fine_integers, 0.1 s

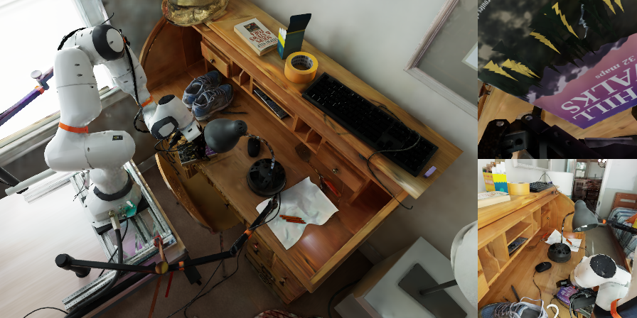R 416 25 191, 29 -43 -85, 82 57 0, 89. Camera 85 -674 1446, 28 42 -86, 83 -56 0
41596,2512,19106,12179,23399,-3458,8877

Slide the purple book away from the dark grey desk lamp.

41673,2239,19118,12264,23361,-3448,8860
